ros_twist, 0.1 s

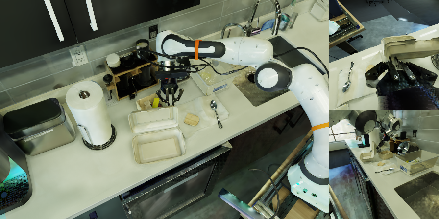R 617 214 149, -57 42 -70, 63 77 -6, 17. Camera 106 758 1164, 42 -41 -81, -70 -72 0

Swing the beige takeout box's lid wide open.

twist: {linear: {x: 0.001, y: -0.003, z: 0.001}, angular: {x: 0.00, y: 0.00, z: 0.00}}
gripper: {position: 0.000}
